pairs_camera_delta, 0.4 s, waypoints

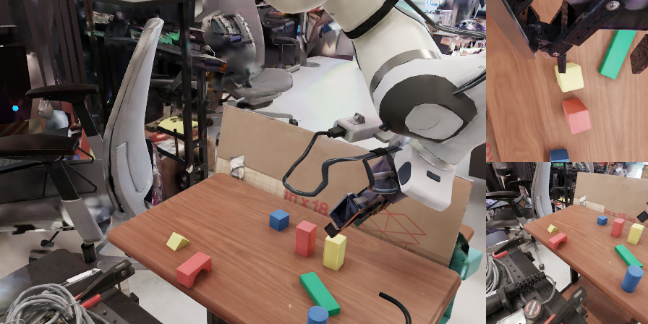R 169 107 746, -44 62 65, -74 17 -65, 68. Camera 546, 0 -89 -46

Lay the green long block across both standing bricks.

position x=-38 y=+11 z=-48 rotation rx=-13.6 ry=+15.3 rz=-6.9 grip=+1
